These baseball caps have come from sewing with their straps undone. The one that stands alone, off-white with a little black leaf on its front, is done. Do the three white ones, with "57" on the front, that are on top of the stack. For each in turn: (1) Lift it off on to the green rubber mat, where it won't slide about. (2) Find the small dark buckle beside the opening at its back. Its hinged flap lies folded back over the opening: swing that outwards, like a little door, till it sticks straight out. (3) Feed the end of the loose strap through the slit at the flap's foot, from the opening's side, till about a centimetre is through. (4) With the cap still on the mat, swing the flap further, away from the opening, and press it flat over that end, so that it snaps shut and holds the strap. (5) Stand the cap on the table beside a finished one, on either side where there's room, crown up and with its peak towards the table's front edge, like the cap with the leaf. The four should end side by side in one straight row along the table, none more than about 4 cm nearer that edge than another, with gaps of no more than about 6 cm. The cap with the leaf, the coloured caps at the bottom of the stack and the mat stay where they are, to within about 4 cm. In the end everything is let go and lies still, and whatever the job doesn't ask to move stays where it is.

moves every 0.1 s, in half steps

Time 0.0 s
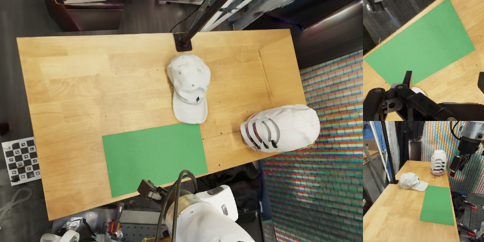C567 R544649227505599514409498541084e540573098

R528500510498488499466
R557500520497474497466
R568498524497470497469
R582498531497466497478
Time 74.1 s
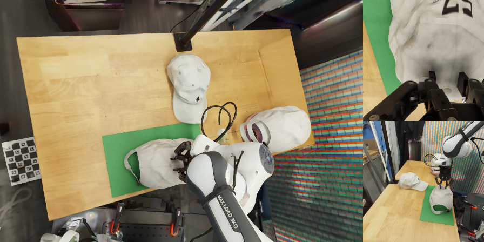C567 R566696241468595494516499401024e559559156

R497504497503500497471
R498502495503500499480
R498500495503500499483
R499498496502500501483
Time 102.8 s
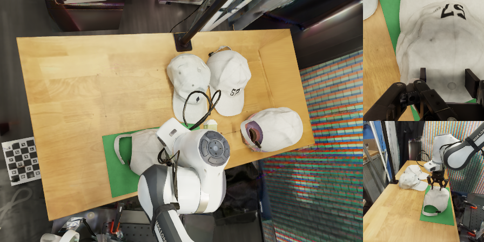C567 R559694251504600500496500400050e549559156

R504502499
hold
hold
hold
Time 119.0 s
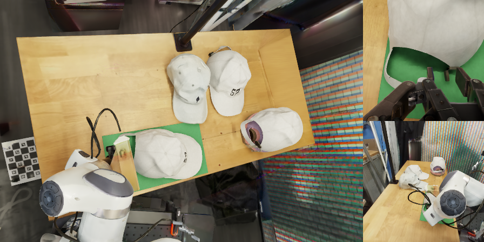C567 R532710243557581515521504402033e544565175

R480516508497560501500
R480516510497560501500
R480516510497560501500
R482514511496560501500
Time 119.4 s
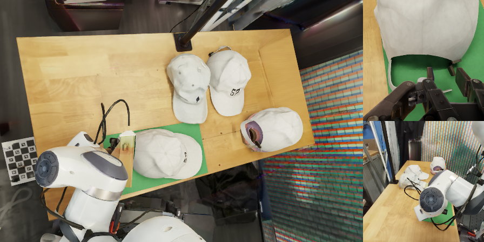C567 R531710245558582501493506400033e545568182

R482514509496560501500
R482514509496560501500
R480514508496560501500
R480514508496560501500
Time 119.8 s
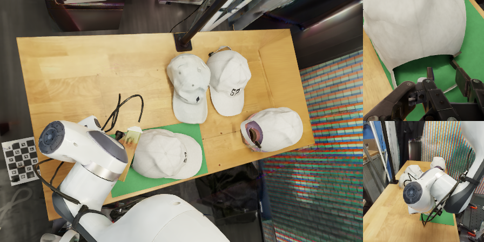C567 R530710247556582488469507405033e546571187

R478512507496558501500
R478512507496558501500
R478510507496558501500
R478510507496560501500
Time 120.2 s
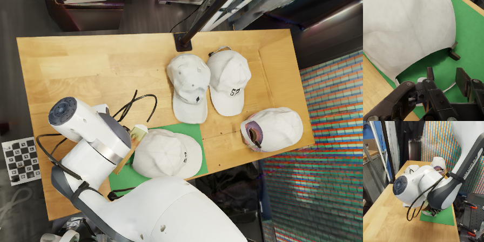C567 R530711249550583475445508417033e547574192

R477510507496560501500
R476508509495560502500
R476508509495560502500
R477508507495560502500
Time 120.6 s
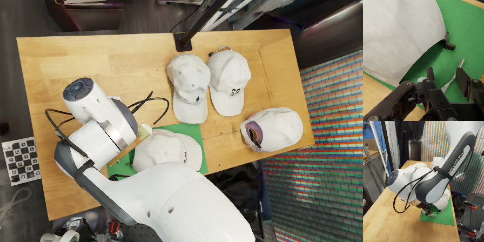C567 R528711252541584464424510436033e548577196

R478508507493560502500
R478506507492558504500
R478506507492558504500
R478506507494560504500
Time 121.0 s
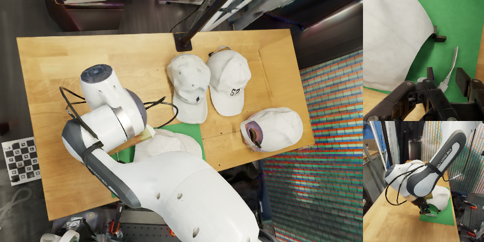C567 R527711255527585456408510463033e549579199

R478506507494560504500
R478504507494560504500
R479504505494544504500
R480506502492526504500
